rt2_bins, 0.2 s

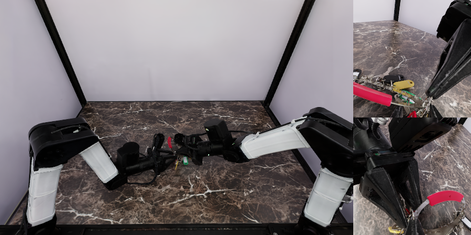R 271 -11 94, 24 85 -48, 96 -15 22, 2. L 274 17 66, 43 -88 -18, -85 -47 24, 27. Camera -171 2 656, 76 0 -65, -1 -100 0

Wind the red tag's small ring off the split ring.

0 128 128 128 128 128 128 255 126 129 129 127 129 125 179
